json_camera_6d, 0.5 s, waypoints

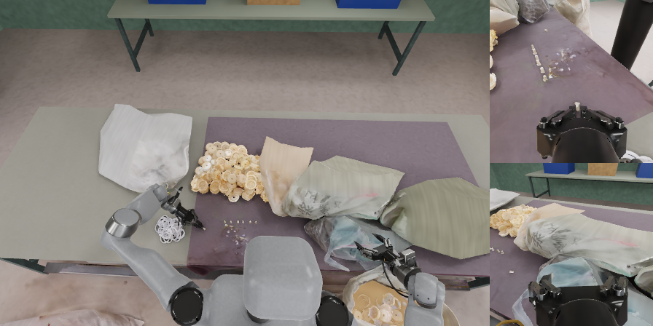R 496 312 1135, -28 -30 91, 93 -31 18, 88. L -212 332 1388, 68 63 38, -43 76 -49, 6. Camera 1350, -1 -55 -84
{"right": {"position": [0.496, 0.312, 1.135], "rotation": [-0.227, -0.904, -0.361, 0.934, -0.307, 0.184], "gripper": 0.088}, "left": {"position": [-0.212, 0.332, 1.388], "rotation": [0.594, -0.172, -0.786, -0.430, 0.758, -0.491], "gripper": 0.006}}

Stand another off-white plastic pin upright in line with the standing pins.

{"right": {"position": [0.496, 0.312, 1.135], "rotation": [-0.227, -0.904, -0.361, 0.934, -0.307, 0.184], "gripper": 0.088}, "left": {"position": [-0.213, 0.331, 1.389], "rotation": [0.602, -0.170, -0.781, -0.425, 0.759, -0.493], "gripper": 0.002}}
